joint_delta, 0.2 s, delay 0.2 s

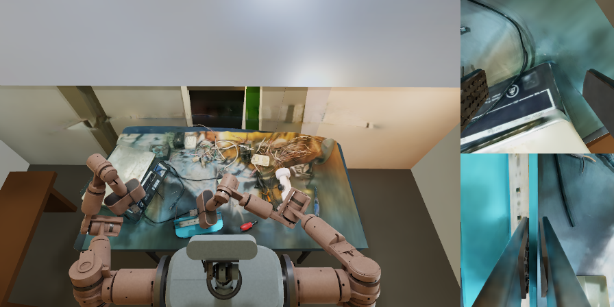R joints -38 111 31 -67 39 85 -34, 354 150 57, 12 40 -91, 96 17 20, 6. L joints 30 68 -65 -97 126 -140 -85, 355 417 142, -1 1 -100, -70 72 1, 82. Camera -122 -27 1312, 55 1 -83, 0 -100 -2

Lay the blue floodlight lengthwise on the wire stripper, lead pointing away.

R509502508493503515503494
